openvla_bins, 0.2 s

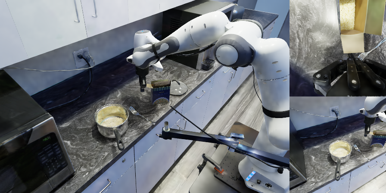R -14 -40 1167, 0 79 61, 17 60 -78, 0. Camera 798, 0 -79 -62

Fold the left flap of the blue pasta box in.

136 125 123 128 115 118 1
